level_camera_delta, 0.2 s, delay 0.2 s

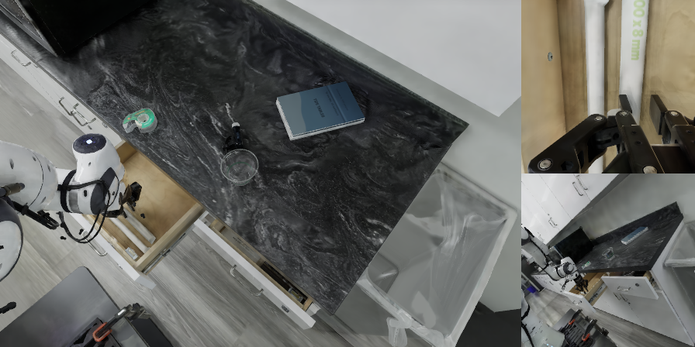R -408 975 364, -9 99 -10, 64 13 76, 25. Camera 843, 0 89 45, 100 0 0

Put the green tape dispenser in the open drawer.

R511385560507453501540
